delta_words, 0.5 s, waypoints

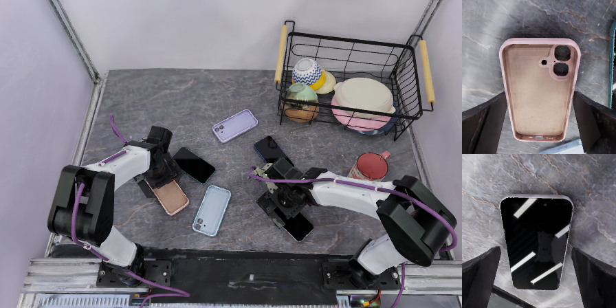R 134 950 344, -20 96 21, 73 0 68, 85. L -236 950 433, -15 96 22, 80 -1 60, 76. Camera 973, -3 87 50, 100 3 0

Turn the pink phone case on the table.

R right 1 down 6 away 1 tipaway 0 L left 6 down 3 away 1 tipaway 1 ccw 1 tipleft 2 close 2
